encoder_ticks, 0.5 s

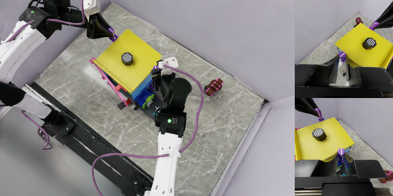R joints 24 97 84 -5 -29 -9, 431 -26 303, 55 79 -26, 82 -57 0, 22. L joints 3 98 100 -36 49 26, 455 215 328, 58 -72 -37, -78 -63 0, 22. Camera 201 -149 883, 20 15 -97, 58 -81 0
2321,3149,3008,1988,1715,1950,22,2086,3160,3191,1638,2601,2346,22

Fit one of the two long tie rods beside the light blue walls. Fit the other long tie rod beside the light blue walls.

2445,3117,2956,2050,2106,2072,7,2085,3151,3152,1669,2587,2342,7
